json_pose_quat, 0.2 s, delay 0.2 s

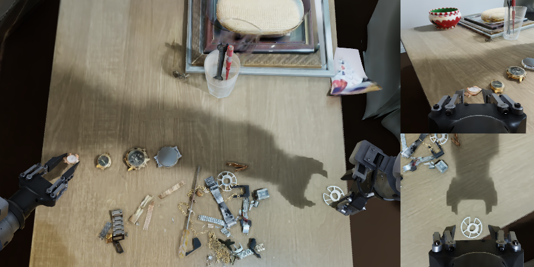R 371 -354 44, 12 23 -97, 85 -52 -2, 64. L 483 216 33, 70 -53 -48, -61 -79 0, 34. Camera 151 -45 1163, 31 -2 -95, -7 -100 0
{"right": {"position": [0.371, -0.354, 0.044], "rotation": [0.070, -0.866, -0.484, -0.109], "gripper": 0.064}, "left": {"position": [0.483, 0.216, 0.033], "rotation": [0.163, 0.815, -0.276, 0.483], "gripper": 0.034}}

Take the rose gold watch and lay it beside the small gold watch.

{"right": {"position": [0.367, -0.361, 0.037], "rotation": [0.064, -0.857, -0.499, -0.112]}, "left": {"position": [0.484, 0.219, 0.029], "rotation": [0.155, 0.818, -0.257, 0.491], "gripper": 0.000}}
